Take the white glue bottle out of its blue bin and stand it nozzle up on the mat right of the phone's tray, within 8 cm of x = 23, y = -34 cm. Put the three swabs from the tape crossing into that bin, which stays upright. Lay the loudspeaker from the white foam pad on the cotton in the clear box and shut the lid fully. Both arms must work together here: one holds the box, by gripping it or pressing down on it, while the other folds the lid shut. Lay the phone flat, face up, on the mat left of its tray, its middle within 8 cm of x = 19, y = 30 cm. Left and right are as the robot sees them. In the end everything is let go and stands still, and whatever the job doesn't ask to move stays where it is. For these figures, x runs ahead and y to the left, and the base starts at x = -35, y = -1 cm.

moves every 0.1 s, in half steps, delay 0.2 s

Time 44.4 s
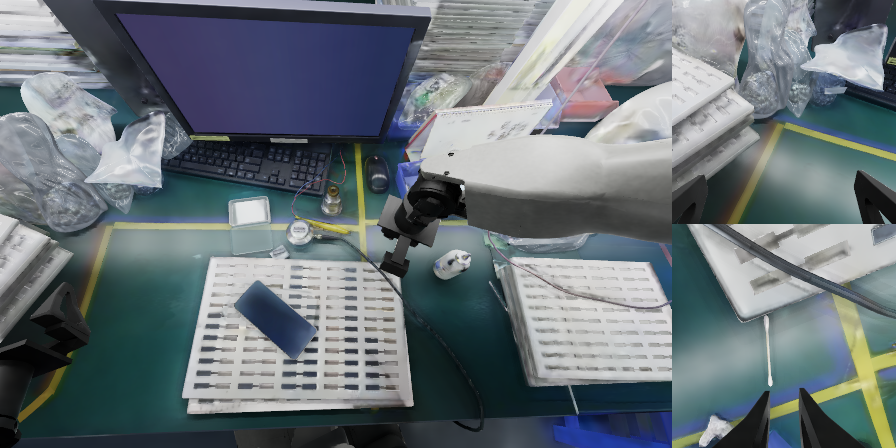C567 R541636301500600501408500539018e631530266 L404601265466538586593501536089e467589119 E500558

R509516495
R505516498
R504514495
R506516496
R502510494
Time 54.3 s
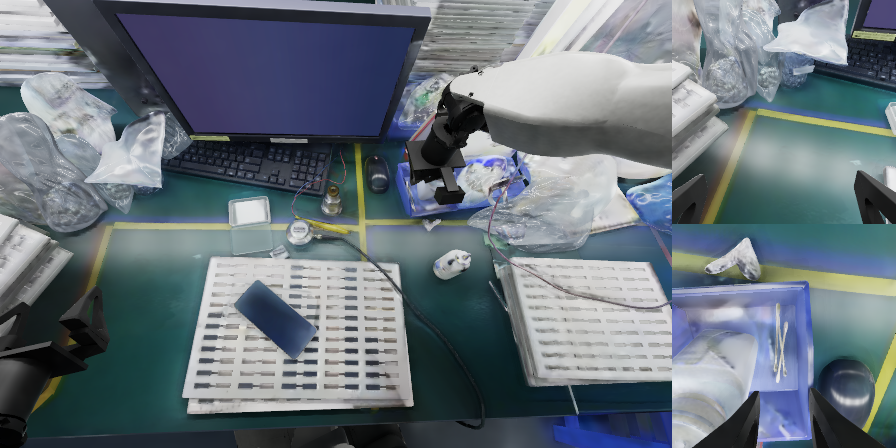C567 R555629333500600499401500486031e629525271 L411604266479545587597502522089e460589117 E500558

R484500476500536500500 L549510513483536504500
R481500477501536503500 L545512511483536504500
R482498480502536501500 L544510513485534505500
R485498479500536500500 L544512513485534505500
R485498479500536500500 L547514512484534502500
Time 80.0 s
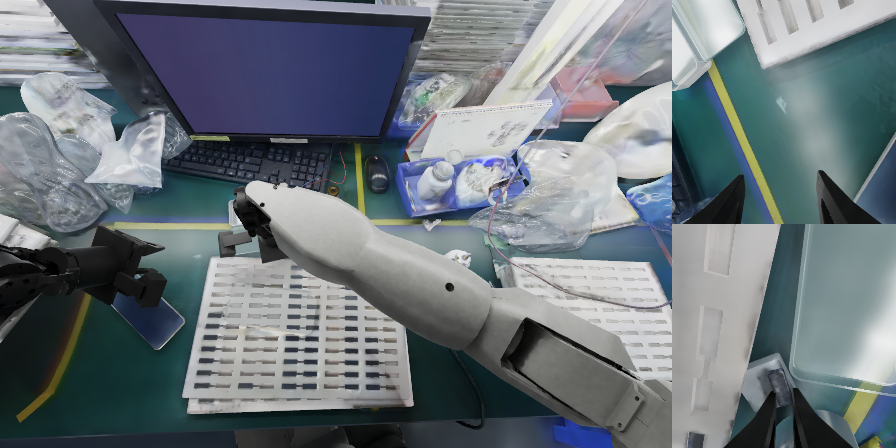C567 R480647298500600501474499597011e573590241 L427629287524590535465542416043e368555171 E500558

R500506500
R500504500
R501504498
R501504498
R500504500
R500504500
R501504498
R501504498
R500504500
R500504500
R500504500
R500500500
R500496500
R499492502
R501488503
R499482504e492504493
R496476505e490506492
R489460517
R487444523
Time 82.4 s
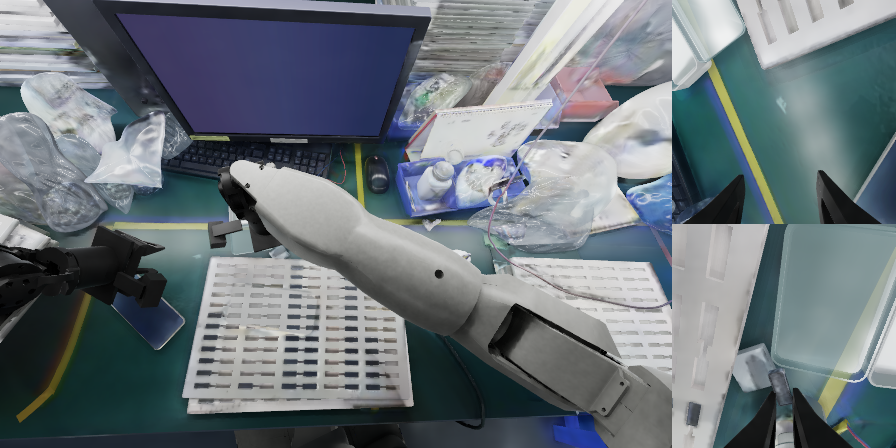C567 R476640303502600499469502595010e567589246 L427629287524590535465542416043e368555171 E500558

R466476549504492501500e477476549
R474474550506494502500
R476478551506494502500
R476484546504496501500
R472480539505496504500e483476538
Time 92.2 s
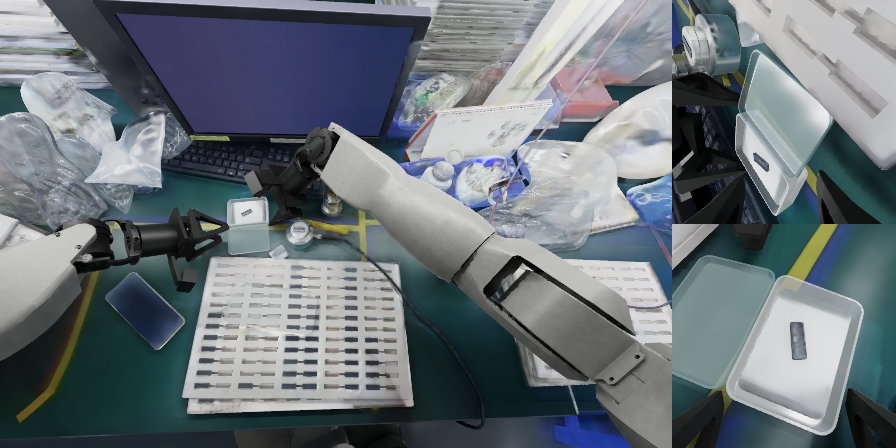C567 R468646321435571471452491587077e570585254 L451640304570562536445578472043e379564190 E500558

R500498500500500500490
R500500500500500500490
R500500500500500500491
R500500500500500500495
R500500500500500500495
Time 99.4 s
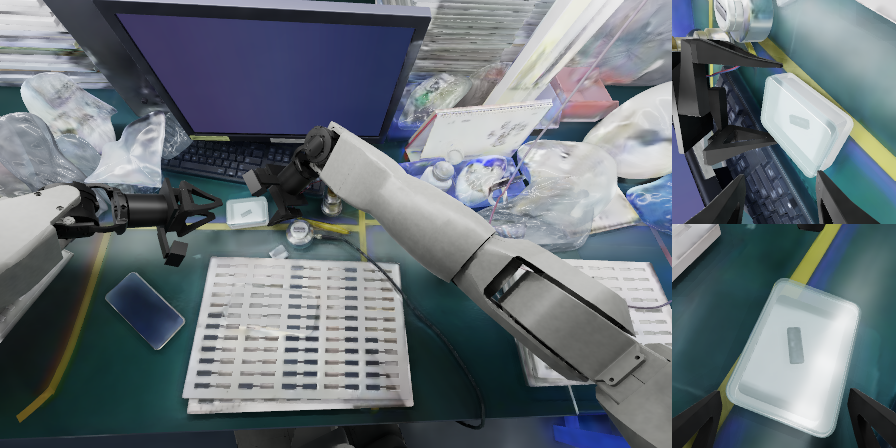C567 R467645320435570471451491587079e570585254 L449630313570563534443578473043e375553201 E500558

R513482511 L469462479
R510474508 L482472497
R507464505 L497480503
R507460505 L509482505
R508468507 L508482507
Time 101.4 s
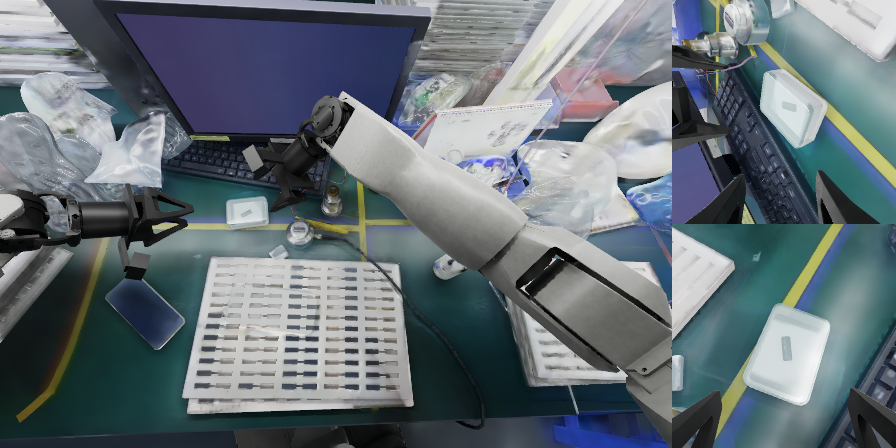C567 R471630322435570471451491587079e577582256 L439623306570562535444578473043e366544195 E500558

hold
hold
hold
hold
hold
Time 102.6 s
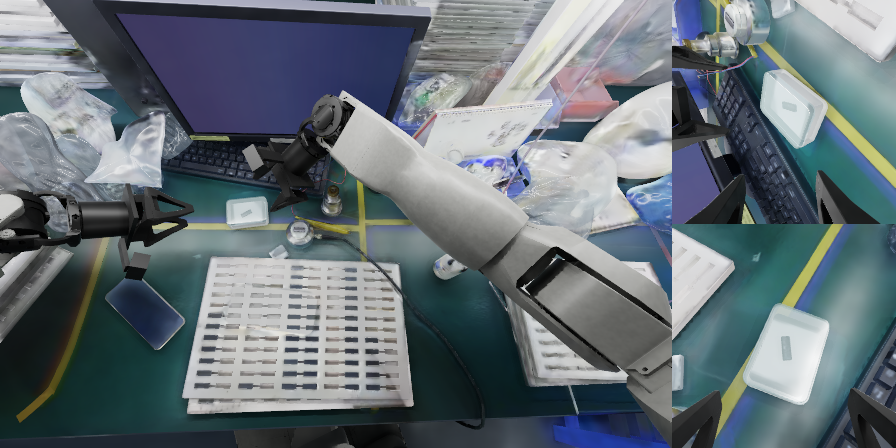C567 R471629322435570471451491587079e577581257 L439623306570562535444578473043e366544195 E500558

done
